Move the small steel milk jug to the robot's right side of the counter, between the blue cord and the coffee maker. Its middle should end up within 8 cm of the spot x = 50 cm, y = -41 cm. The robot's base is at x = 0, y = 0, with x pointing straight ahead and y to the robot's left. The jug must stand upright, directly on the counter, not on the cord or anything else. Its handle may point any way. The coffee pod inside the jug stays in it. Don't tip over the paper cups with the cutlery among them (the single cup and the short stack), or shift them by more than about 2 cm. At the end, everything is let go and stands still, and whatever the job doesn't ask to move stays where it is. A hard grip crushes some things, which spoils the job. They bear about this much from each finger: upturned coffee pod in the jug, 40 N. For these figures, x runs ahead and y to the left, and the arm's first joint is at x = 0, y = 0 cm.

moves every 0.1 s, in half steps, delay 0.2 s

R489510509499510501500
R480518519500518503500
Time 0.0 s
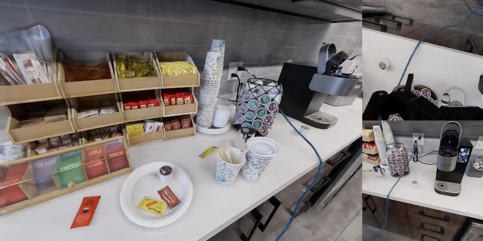C529 R630514332515597519422523442088e664450209

R462534536500530506500
R446544551499540507500
R451540550499536507500
R447542558497538506500
R445540563498538509500
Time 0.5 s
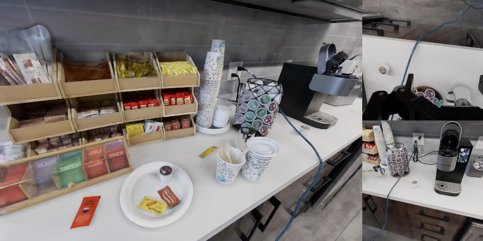C529 R624521336515597516413521456088e661447215

R443538562498538509500
R441540565498538509500
R438544568498540509500
R441540565499538507500
R439544567499540507500
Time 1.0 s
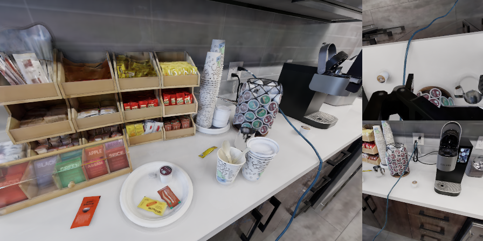C529 R615529345514598512404517477088e653442229

R437546567498542509500
R439542564499540510500
R437544567499540510500
R435546568499540510500
R439542564498538509500
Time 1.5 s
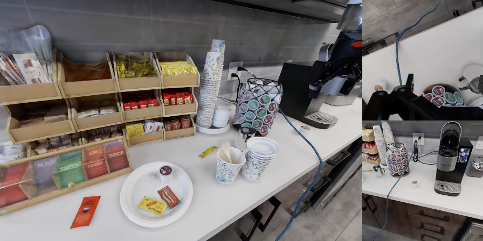C529 R604540355513599508401512503088e646440246

R438544565498540509500
R435546568498542509500
R438544565499538510500
R435548565499538510500
R435552565499540510500
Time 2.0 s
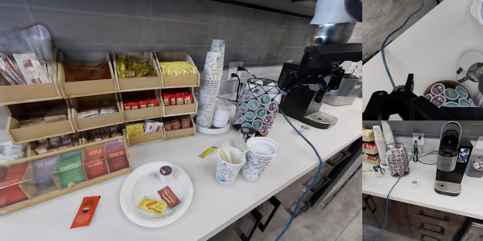C529 R596548364511599505403509524088e641442260

R439548561498538509500
R438552562496540510500
R435556562498542511500
R438554560499538510500
R440556554499536510500
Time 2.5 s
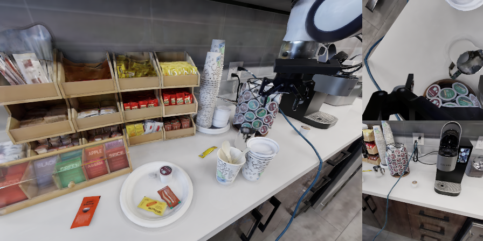C529 R586559374506600502413505548088e636447275

R447552546498534509500
R452546540499532507500
R461538537499528507500
R467528530500522506500
R474522525500518506500
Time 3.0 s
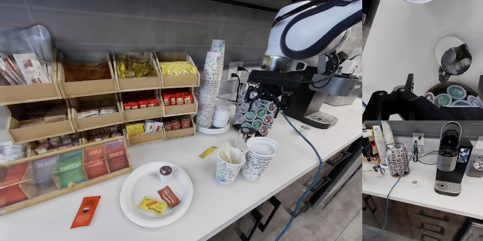C529 R579568380503600500422502563088e632452285

R481518521500516506500
R484516518500514503500
R485514516500512503500
R485514513500512503500
R485516513502512504500
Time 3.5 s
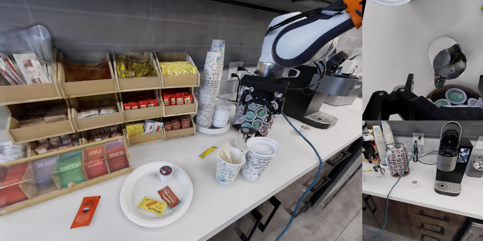C529 R577573382502600500428502569088e630455289

R488514513502510504500
R489508512500508503500
R491502510500506503500
R491498510
R489496509
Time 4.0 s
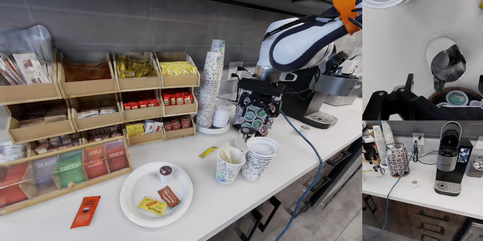C529 R576576383501600500431501572088e630456290

R490496508
R492498506
R495500506
R497502503
hold
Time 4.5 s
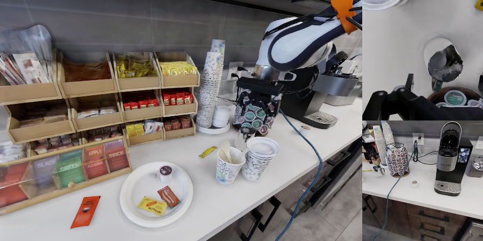C529 R575575384500600500432500573088e629456291

hold
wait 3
R499516504
R498534509
R496562513
R495586514
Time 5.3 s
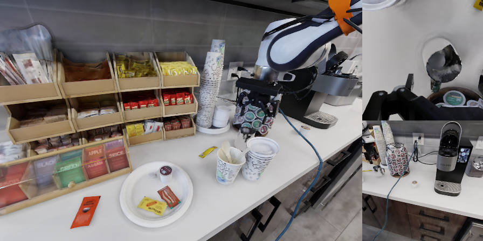C529 R575576384500600500432500573088e628458292

R496574513
R498572511
R499566510
R499554507
R500546506
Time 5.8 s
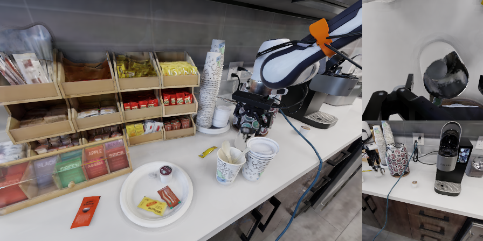C529 R574590385499600499432500574088e626463297

R500530506
R503516506
R503506506503498497460
R504500504503498497460
R504498504503498497460
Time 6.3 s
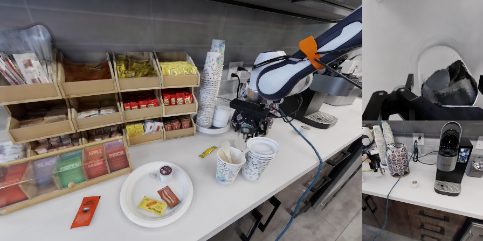C529 R574597385499600499432500574081e625466300

R504498504503498497460
R506500503503498497460
R506500503503498497460
R506500503503498497460
R504500501
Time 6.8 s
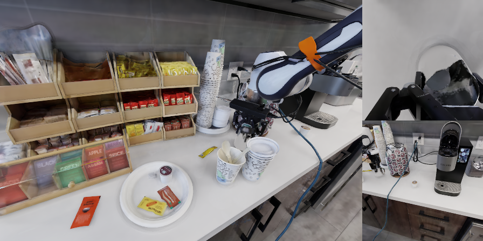C529 R574597386499600500432500573069e625466300

hold
hold
hold
R501478499
R501458499
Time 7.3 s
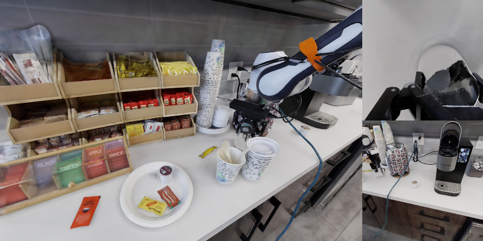C529 R574597386500600501432499573069e625465299

R501418499
R501380496
R504374490
R504382484
R502418480494500500490
R500454479493500502490
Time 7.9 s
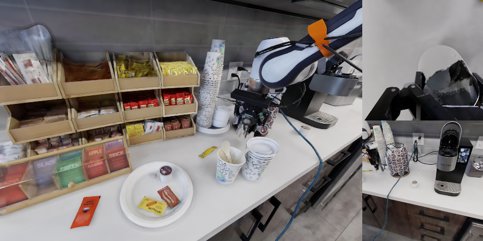C529 R574583389500600503432498573069e626462296

R498478479493500502490
R498488479493500502490
R498490479493500502490
R498490479493500502490
R495488482493500502490
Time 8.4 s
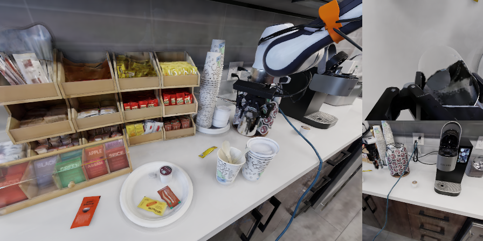C529 R575578388501600503432499573069e627459293

R495488487
R498488493
R499490499
R500496500
hold
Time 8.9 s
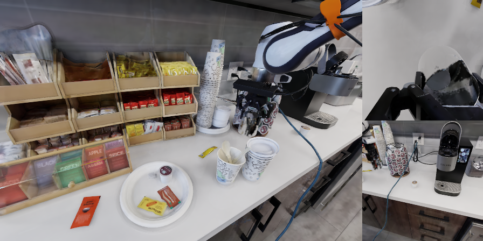C529 R574577386500600500432500574069e628458293

hold
hold
hold
hold
hold
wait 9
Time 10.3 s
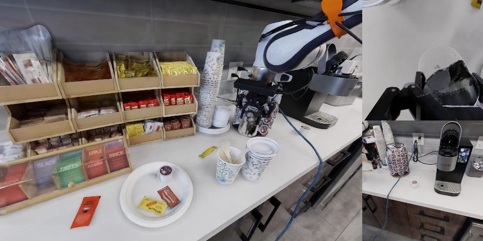C529 R574577386500600500432500573069e628458293

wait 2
R510482498
R522468493
R547464481
R572464466
R590468452
R598476443
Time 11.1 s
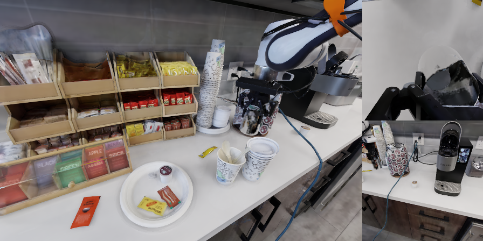C529 R578575386500600500432500573069e630456291

R599480442
R599484444
R576486455
R578488462
R582488469506500503490
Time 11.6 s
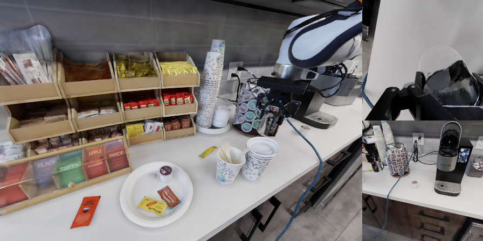C529 R595573379501600497432502573069e636451284

R592488473506500503490
R577488478
R579486488
R580486495
R589488500
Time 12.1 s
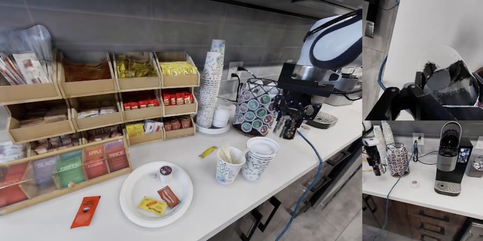C529 R610573375501600498432502573069e640447279

R574488499
R574490505
R576488512
R583488519
R569488517
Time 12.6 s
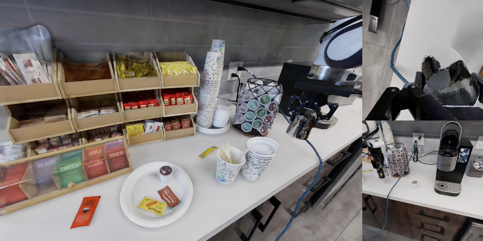C529 R624573377500600498432502573069e643446277

R570488524
R571488532
R578490539
R564492537
R568496541
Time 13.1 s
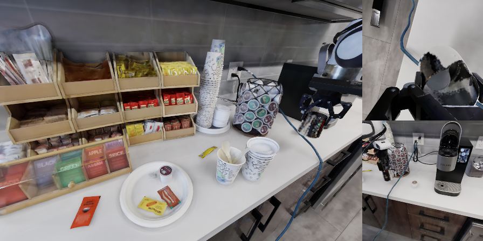C529 R639572380500600499432501573069e646447278

R570500545
R580500549
R564500542
R570500542
R571500543
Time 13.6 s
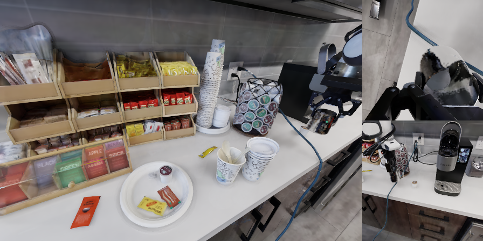C529 R653572386500600501432499573069e649448281

R580498546
R567498539
R571500541
R573502542
R583504546
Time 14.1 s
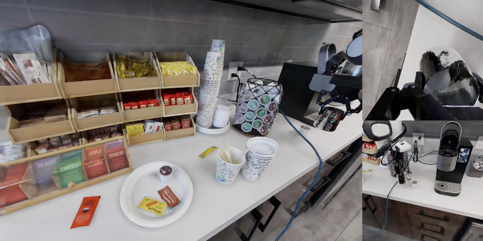C529 R666572392500600501432499573069e652451286

R567504539
R570516539
R570526542
R577534546
R563528538
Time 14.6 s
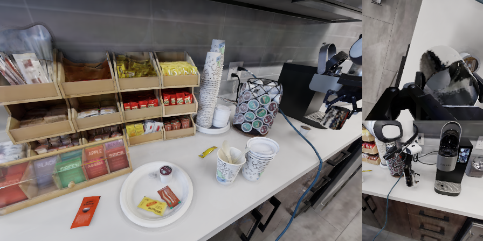C529 R679574397499600501432499573069e655455292

R548546530
R534564525
R525568523
R521576525
R520578526
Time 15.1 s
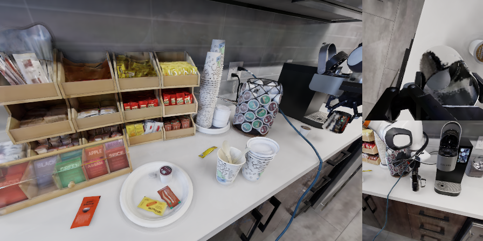C529 R687583400499600499432500573069e658461299

R517568523
R514556521
R511536521
R509518519
R508506518504500498520
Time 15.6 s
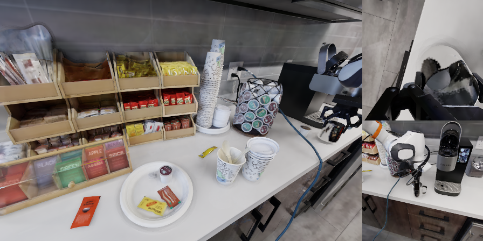C529 R689596401499600498432501573069e659467305

R506500517504500498520
R508500515504500498520
R506500514504500498513
R506502511
R505504510
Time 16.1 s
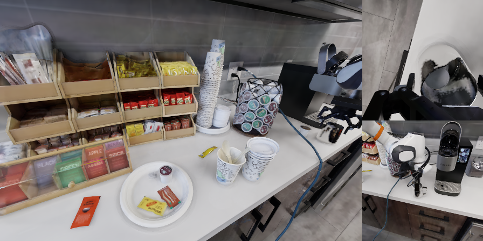C529 R689596402499600499432500573088e659468306

R505504507
R504504504
R503504503
hold
hold
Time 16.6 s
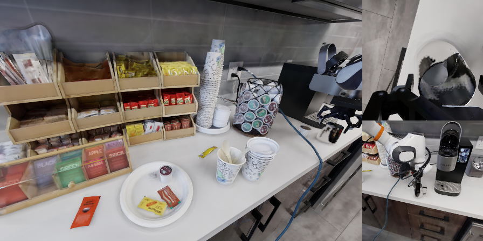C529 R689597403499600500432499573088e660468306

hold
R501484499
R500468497
R498438496
R495410493
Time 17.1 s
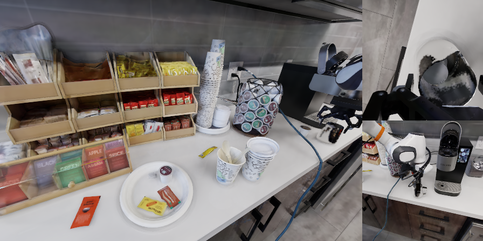C529 R690596404500600501432499573088e659467306

R494390486
R491378481
R492396476
R492416473494500497500
R492450473494500497500
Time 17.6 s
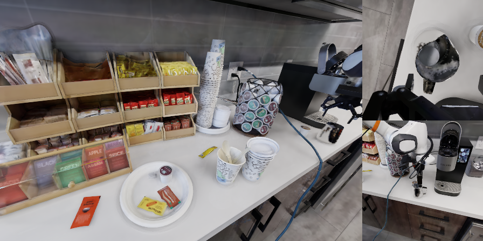C529 R690579406499600503432497573088e659464302

R495474473493500496500
R496488475491500498500
R497494473491500498500
R497492476493500496500
R499492477493500496500
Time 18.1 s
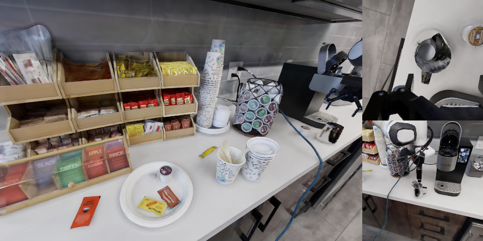C529 R690575406498600503432497573088e658461299

R498490482
R497490486
R497492489
R498496493
R498500493
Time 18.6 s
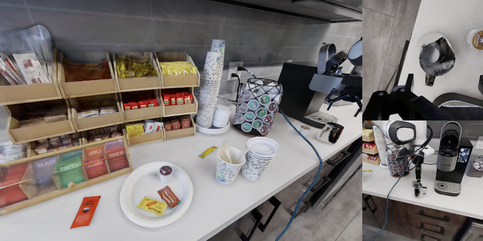C529 R690574404500600500432500573088e658460299

R500502494
hold
hold
hold
hold
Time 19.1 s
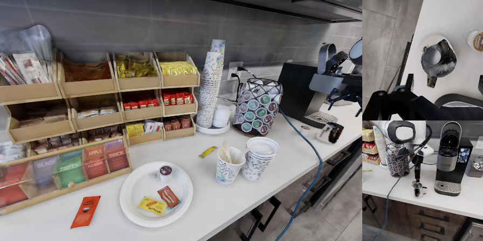C529 R690574403500600499432501573088e658460298

hold
hold
hold
hold
hold
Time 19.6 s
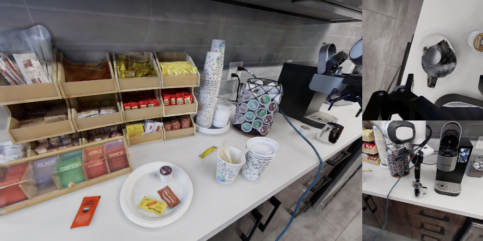C529 R690574403500600499432501573088e658460298

hold
hold
hold
hold
hold
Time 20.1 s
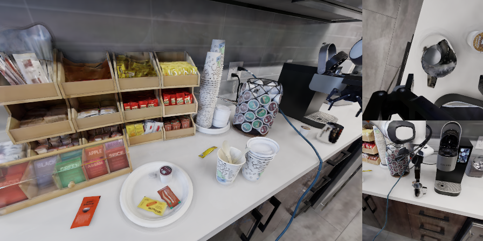C529 R690574403500600499432501573088e658460298

hold
hold
hold
hold
hold
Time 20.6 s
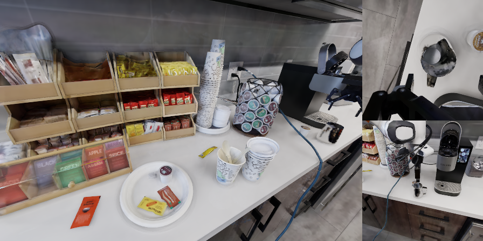C529 R690574403500600500432500573088e658460298

done
